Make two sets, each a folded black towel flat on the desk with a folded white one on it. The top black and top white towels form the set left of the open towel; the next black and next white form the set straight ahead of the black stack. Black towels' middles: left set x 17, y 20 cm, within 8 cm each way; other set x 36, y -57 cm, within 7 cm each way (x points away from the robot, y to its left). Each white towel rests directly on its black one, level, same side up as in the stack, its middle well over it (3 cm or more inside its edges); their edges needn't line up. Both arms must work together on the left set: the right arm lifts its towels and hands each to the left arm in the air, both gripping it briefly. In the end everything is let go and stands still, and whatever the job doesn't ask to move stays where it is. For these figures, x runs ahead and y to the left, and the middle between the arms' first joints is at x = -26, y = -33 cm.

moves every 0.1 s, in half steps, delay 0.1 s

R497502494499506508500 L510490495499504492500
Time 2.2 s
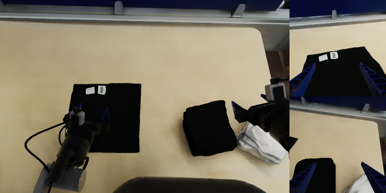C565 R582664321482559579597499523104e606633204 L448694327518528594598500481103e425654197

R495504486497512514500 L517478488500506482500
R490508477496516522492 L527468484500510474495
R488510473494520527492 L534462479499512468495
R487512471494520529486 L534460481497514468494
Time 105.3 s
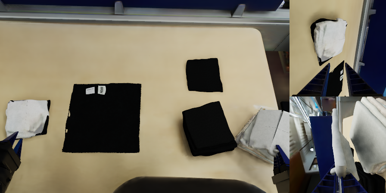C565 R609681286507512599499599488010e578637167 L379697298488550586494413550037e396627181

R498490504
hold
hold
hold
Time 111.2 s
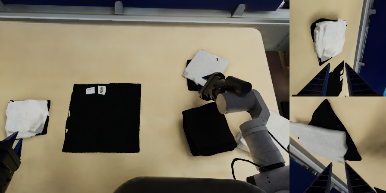C565 R559709361489577563445548432030e579639250 L379697298488550586494413550037e396627181

R501482490
R502464480502498498500
R503446470503496494500
R503434464505494490500
R497426464509488483500
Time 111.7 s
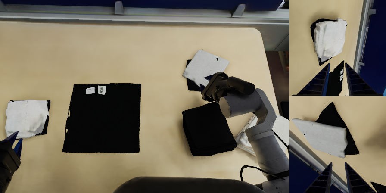C565 R560700356491576564448551432030e583640245 L379697298488550586494413550037e396627181

R495426464510486479500
R492436473510486479500
R492446477508488481500
R495472486505494490500
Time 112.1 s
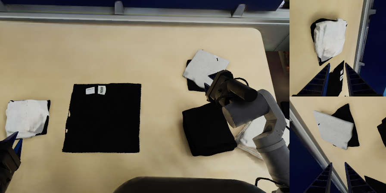C565 R559686350496573569463563432030e590640240 L379697298488550586494413550037e396627181

R497494494
R500506496
hold
hold
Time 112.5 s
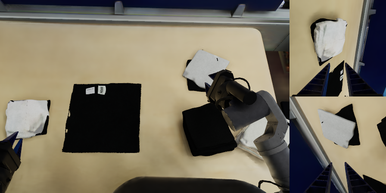C565 R559683349497572570466565432030e591640238 L379697298488550586494413550037e396627181

hold
hold
hold
hold
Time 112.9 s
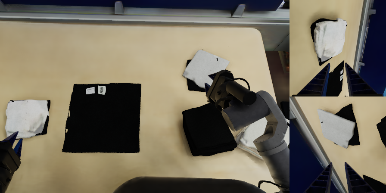C565 R559683349497572570466565432030e591640238 L379697298488550586494413550037e396627181

hold
hold
hold
hold
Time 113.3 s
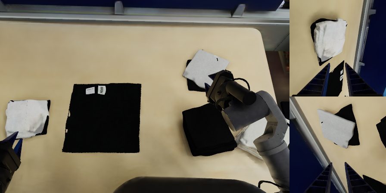C565 R559683349497572570466565432030e591640238 L379697298488550586494413550037e396627181

hold
hold
hold
hold
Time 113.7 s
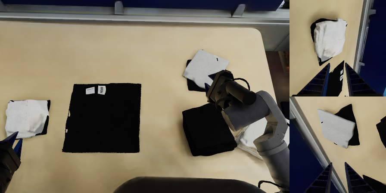C565 R559684349497572570466565432030e591640238 L379697298488550586494413550037e396627181

done
